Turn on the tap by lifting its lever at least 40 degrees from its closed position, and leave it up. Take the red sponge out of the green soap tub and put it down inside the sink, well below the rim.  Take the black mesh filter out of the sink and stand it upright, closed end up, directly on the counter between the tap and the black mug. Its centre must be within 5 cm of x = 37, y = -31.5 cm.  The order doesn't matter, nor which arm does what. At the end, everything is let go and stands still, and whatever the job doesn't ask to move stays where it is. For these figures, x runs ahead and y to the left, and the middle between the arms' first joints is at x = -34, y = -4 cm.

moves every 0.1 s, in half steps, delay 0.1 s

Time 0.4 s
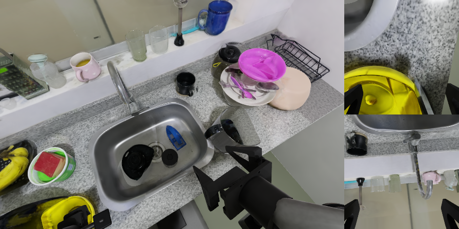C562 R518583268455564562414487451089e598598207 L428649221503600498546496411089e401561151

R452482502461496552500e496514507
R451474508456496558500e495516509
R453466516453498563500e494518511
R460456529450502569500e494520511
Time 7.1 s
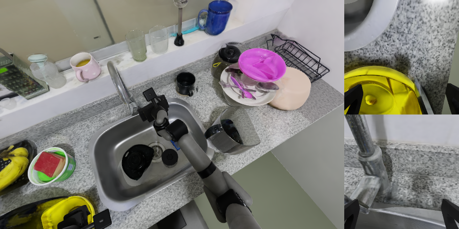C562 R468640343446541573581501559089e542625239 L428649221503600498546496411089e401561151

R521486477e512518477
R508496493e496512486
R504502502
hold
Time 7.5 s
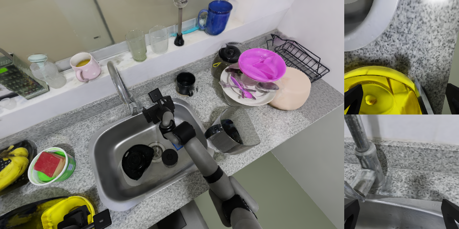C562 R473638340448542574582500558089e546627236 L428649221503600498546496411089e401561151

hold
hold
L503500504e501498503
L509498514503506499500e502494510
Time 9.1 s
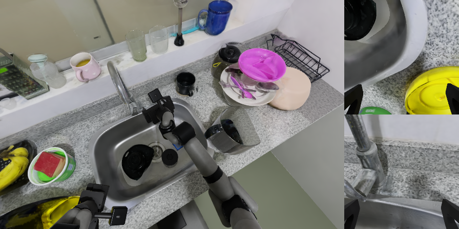C562 R473638339447542574581500558089e546628236 L432644241487598512485510402089e419533174

L426432538508518531500e578434514
L430430533507514529500e573444507
L439432529508512524500e563456504
L455444521506508519500e549468501
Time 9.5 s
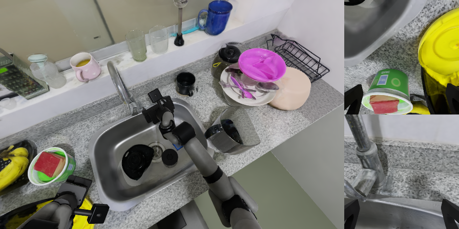C562 R473638339447542574581500558089e546628236 L417632247469593519472510405089e433522177

L475464514503504511500e530482500
L492486507e513494500
hold
hold
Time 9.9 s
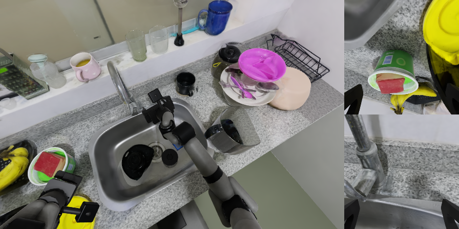C562 R473638339447542574581500558089e546628236 L412626249463590521468510406089e438518177

hold
hold
L496500503e499502502
L486504509498498499500e497506510
L474508516496498498500e492512519
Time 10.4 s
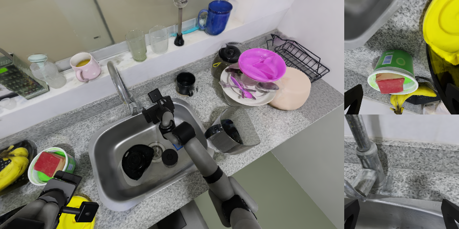C562 R473638339447542574581500558089e546628236 L412626250463590522469510406089e438518177

L462514521495498497500e490520528
L453518525493496496500e486526535
L446522530490496497500e483534541
L444524534490498497500e483540545
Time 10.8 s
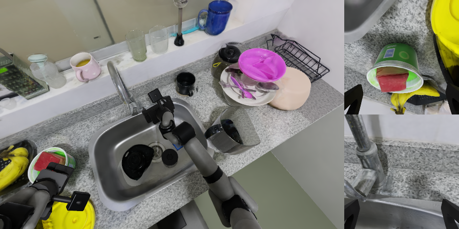C562 R473638339447542574581500558089e546628236 L401627257465592518471508405089e436523184

L444526534490500497500e485544546
L444528534488500496500e485548546
L447528531489498494500e485552546
L453528529491500495500e487554543
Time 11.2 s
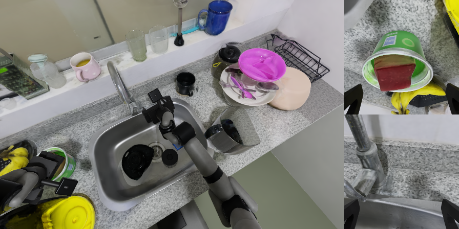C562 R473638339447542574581500558089e546628236 L390630264466593514471504404089e433531191

L459526526491502495500e491554538
L464524522490502497500e493552535
L472522519492502498500e493548530
L480522517495502497500e496544525
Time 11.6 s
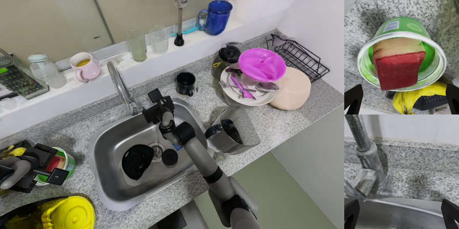C562 R473638339447542574581500558089e546628236 L380634270469595509470499405089e431541199

L485518510495504497500e498538521
L492514507e499528515
L495510502e500518509
L498508499e500510504
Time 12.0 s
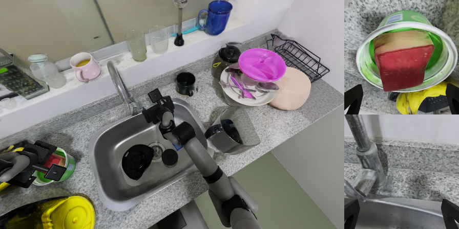C562 R473638339447542574581500558089e546628236 L378636272470595508468498405089e431547202

L501506498
L501504498
L502504496
L502504496
hold
R509516475494498495500
R519532451487498491500
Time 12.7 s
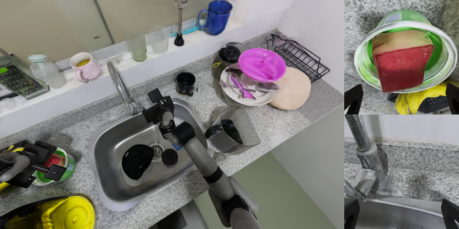C562 R473638339447543573581500558089e546628236 L377636272470595508469498405089e431547202

R525544439484498487500
R530550439482500486500
R530544439482500486500e507526461
R529540441483498489500e502528458
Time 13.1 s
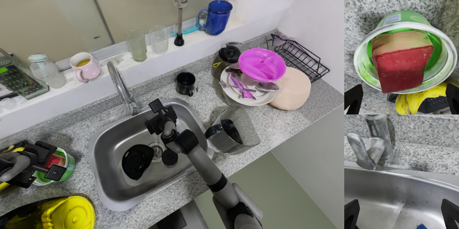C562 R477645327450554567580499560089e550631231 L378636272470595508469498405089e431548202

R526542441483498489500
R524544438483498489500
R527540440484498487500
R527542440484498487500
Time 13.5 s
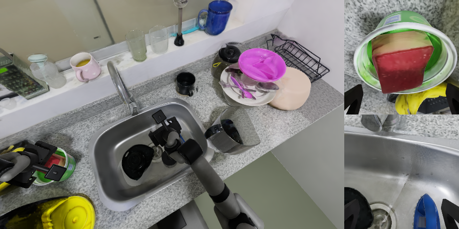C562 R482654313454567559579500562089e551636223 L378636272470595508469498405089e431548202

R529542441484500487500e504516466
R529546441482500486500e502516465
R529548445484498487500
R523542449485498490500
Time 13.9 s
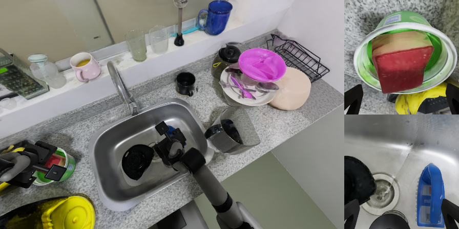C562 R487663302460577550578500562089e553638217 L378636272470595508469498405089e431548202

R523542451485498490500
R521540459488498489500
R519534465489498490500
R515526472490498493500
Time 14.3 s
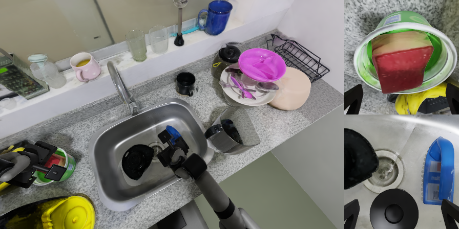C562 R491670294465583543578501563089e555639213 L378636272470595508469498405089e431548202

R509516482496500495500
R507514486496500495500
R507516486496498495500
R507516486496498495500
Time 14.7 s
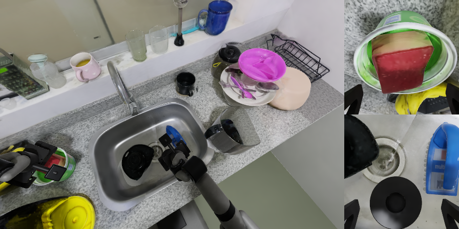C562 R493673291467585540577500563089e555639212 L378636272470595508469498405089e431548202

R507514486
R505514487495500497500
R507514488495500497500
R506512489496498495500
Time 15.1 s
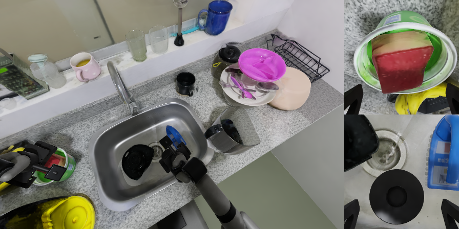C562 R494675289468587538577500564089e556639211 L378636272470595508469498405089e431548202

R506512489
R504510493
R505506496
R504504497e497504494
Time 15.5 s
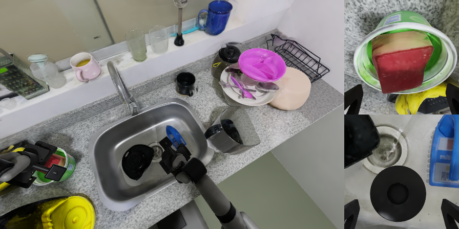C562 R494676288468587537577501564089e556639211 L378636272470595508469498405089e431548202

R504504497
R502504496
R497500496
hold
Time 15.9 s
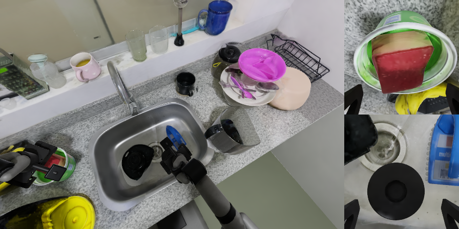C562 R495677288470588537577500564089e556639210 L378636272470595508469498405089e431548202

hold
R493522501493500496500
R485542503487502491500
R485548508486502488500
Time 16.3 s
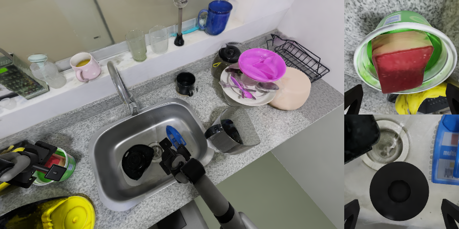C562 R494680287471590533576501564089e555639211 L378636272470595508469498405089e431548202

R486536513490502488500
R494520511495502493500
R498516508
R499522506
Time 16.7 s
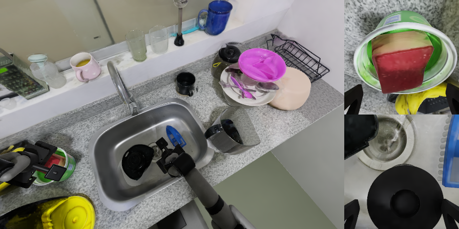C562 R491687288476593527577501564089e549639216 L378636272470595508469498405089e431548202

R500528504
R503532495
R505538487493498496500
R504536480490498497500
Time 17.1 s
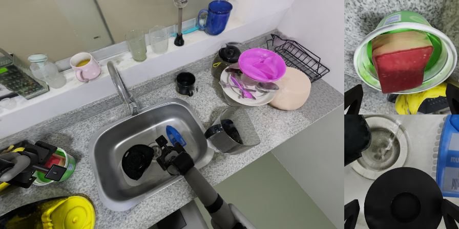C562 R491687292476592532578498563089e549639217 L378636272470595508469498405089e431548202

R502538474489498499500
R501544471489498499500
R502548470488498498500e494506486
R502552465486498497500e494508486
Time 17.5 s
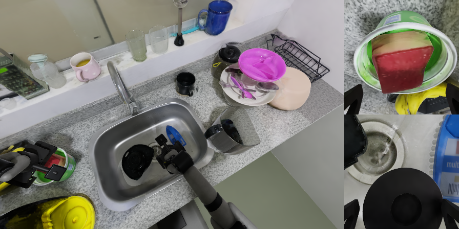C562 R491688295478591534578495563089e549639217 L378636272470595508469498405089e431548202

R504552459484498501500
R501550455484498501500
R500548453482498500500
R501548451482498500460
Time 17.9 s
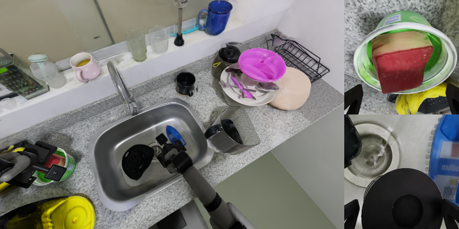C562 R491688296478591536578495562089e548639217 L378636272470595508469498405089e431548202

R501548451482498500460
R502554445479496500460e502506483
R500500500500500500460
R500500500500500500460
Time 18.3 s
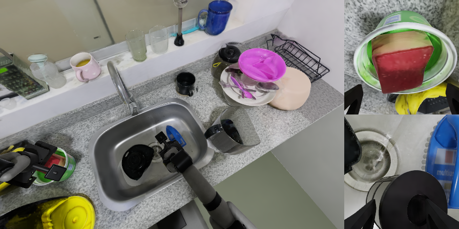C562 R491685298477590538578493562052e548638218 L378636272470595508469498405089e431548202

R502508492498500499460
R505518487494500499462
R508524484492500498473
R511526483493500496475
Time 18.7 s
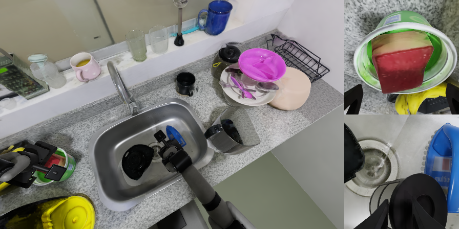C562 R489683299476588540578493562025e547638218 L378636272470595508469498405089e431548202

R511528483493500496476
R511528483491500495476
R511526483491500495522
R512528481491500495522
R512528481492500498520
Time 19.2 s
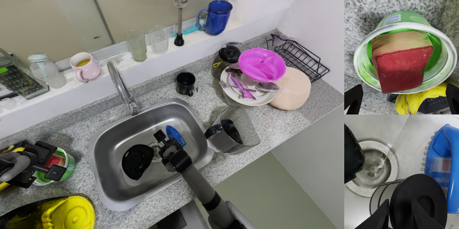C562 R489683299476589539578493562041e547638218 L378636272470595508469498405089e431548202

R507520486494500499500
R507520486494500499500
R507520486495500497500
R507520486495500497500
R509518487495500497521
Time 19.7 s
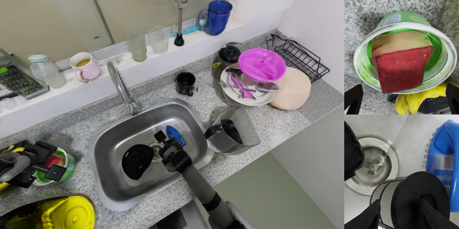C562 R489684299476589539578494562043e547638218 L378636272470595508469498405089e431548202

R509518487495500497521
R507518488495500497512
R506514489
R507514490
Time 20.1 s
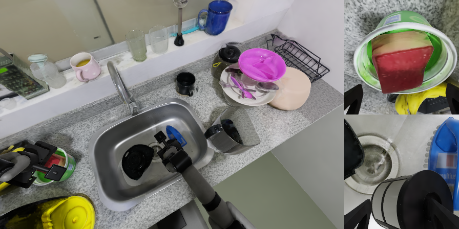C562 R489684298476589539578494562063e547639218 L378636272470595508469498405089e431548202

R505514491
R505514491496500498526
R505514491496500498526
R505512491496500498515
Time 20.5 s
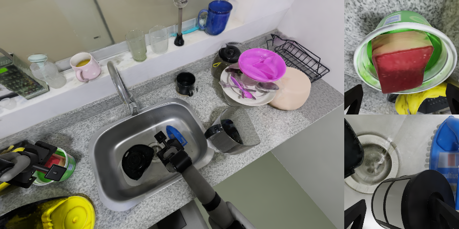C562 R490685298477589538578494562081e547639218 L378636272470595508469498405089e431548202

R504508493
R503506495
R501506494
R501506494
R505500482495502502500
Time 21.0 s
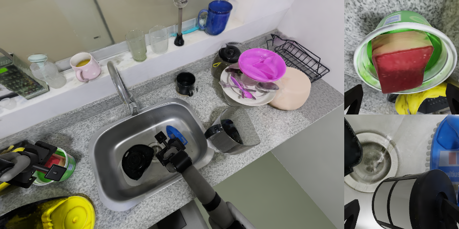C562 R490685298477590538578494562089e548639217 L378636272470595508469498405089e431548202

R511492470492504503500
R511494463491504504500
R503494468495504506500
R502496474495504504500
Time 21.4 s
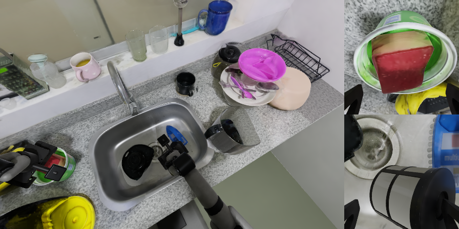C562 R494686292478592534579496561089e548640214 L378636272470595508469498405089e431548202

R500492487
R497482501
R497480505504502505500
R499484502
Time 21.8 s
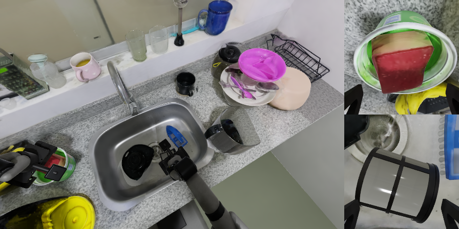C562 R494688286478593529580500560089e549641210 L378636272470595508469498405089e431548202

R502486501503504504500
R499484502503504504500
R498484504
R495482509504502505500
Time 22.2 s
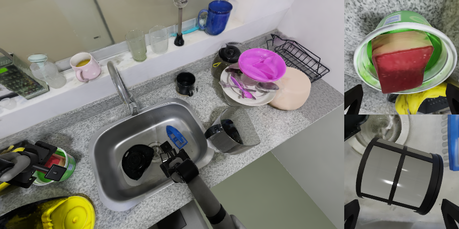C562 R496689283478594528581502559089e549642208 L378636272470595508469498405089e431548202

R495482513505502503500
R496482516505502503500
R494480515507500504500
R493480517507500504500
R495482518507502504500
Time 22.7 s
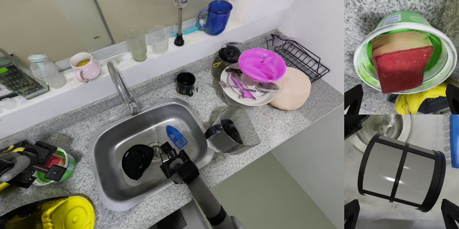C562 R496688282477593527581502559089e549642207 L378636272470595508469498405089e431548202

R497486514
R497490510
R496492507
R498496504
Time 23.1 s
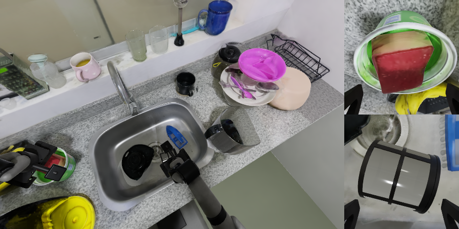C562 R496687284477593529581502559089e549642207 L378636272470595508469498405089e431548202

hold
hold
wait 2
R497488510500490500500
R492478519503478499500
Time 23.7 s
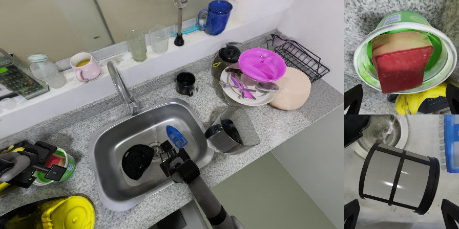C562 R495686284475592529580503560089e551640210 L378636272470595508469498405089e431548202

R492466532505466498500
R490462536504462500500
R504472531504460497500
R510484523504460497500
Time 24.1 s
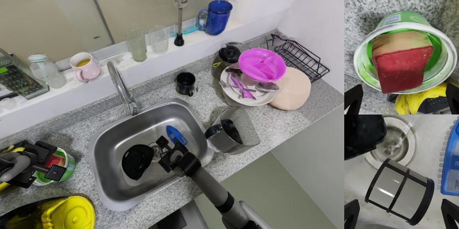C562 R492679290468591526565501576089e560634221 L378636272470595508469498405089e431548202

R517498511502460496500
R521504507500460496500e563408560
R521504507499460497500e554406556
R527500514500462496500
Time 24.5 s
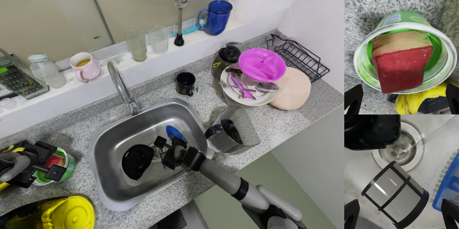C562 R491678291459590514537502593089e573617233 L378636272470595508469498405089e431548202

R526502516503462495500
R522504509502460496500
R524506510502462496500
R524506510502462496500
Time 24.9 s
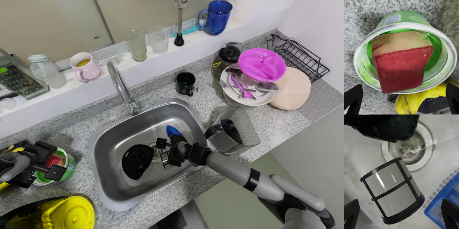C562 R494678293456590504510501600089e577605239 L378636272470595508469498405089e431548202

R524512506502462496500
R526516502502462496500
R522514500500478496500
R520514501500484496500
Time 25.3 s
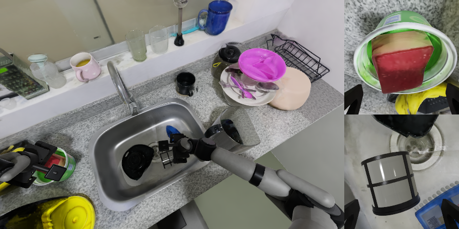C562 R496679293456590495487499599089e579601241 L378636272470595508469498405089e431548202

R515514497500480496500
R519518499500478496500
R514514499499482497500
R516514499502484496500
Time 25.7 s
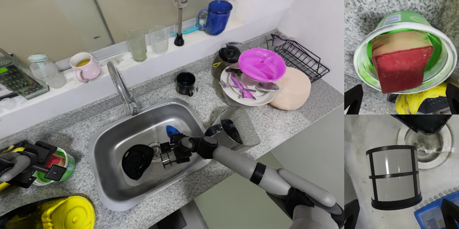C562 R498682293458590489473499596089e578600241 L378636272470595508469498405089e431548202

R514514496502480496500
R512512495499486497500
R509508500
R504504500
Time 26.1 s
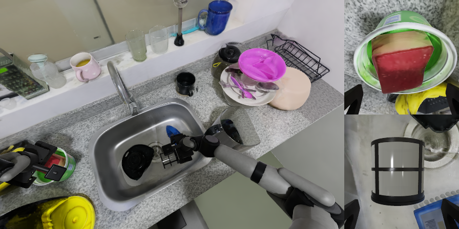C562 R499683292459590486465499594089e578600242 L378636272470595508469498405089e431548202

R504502500
R507504499
R506504501
R506504501
R504502500
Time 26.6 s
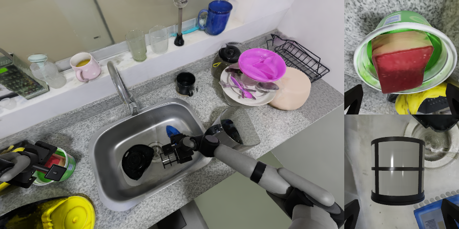C562 R500683292460590486465499594089e578600242 L378636272470595508469498405089e431548203

hold
hold
R497512496 L495510504
R495522493 L492518507498498499500
R492530489 L490526506
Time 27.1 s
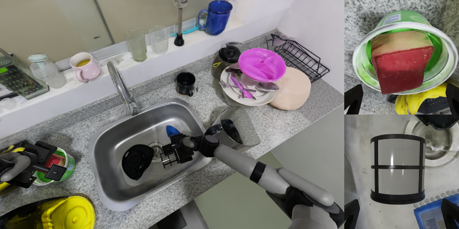C562 R500684292460591486464499593089e578600242 L377637272470595507469498405089e431549203

R494520490 L500516504
R495520493 L498516504
R492522498 L497516505e486512497
R488526496 L495518504e484512496
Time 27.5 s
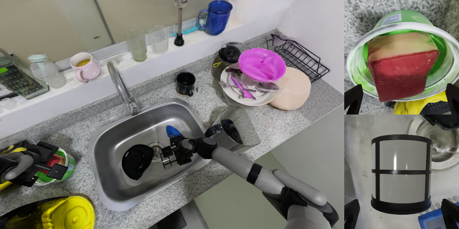C562 R499688291461591485464500593089e576603241 L376641273470595507469497405089e430553204

R490522493 L491520495
R491520495 L483520489
R492518498 L488514496
R491518495 L495512502
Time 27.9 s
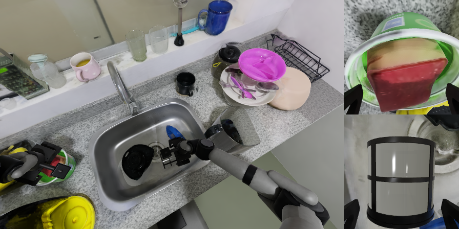C562 R497692290461591485464500593089e574606241 L375645273471595506469497405089e429556205

R491516495 L495512502
R493516496 L496510503e492508498
R496512498 L501508503e490504497
R497510496 L495508497
